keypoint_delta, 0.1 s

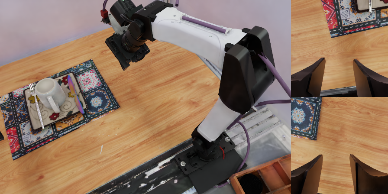R -75 530 502, -38 82 42, 74 0 67, 49. L -452 547 246, -15 87 47, 96 1 29, 49. Camera 721, -3 83 56, 100 4 0

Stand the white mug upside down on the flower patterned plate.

R500500500497500497503500503 L500502496512502493503504494
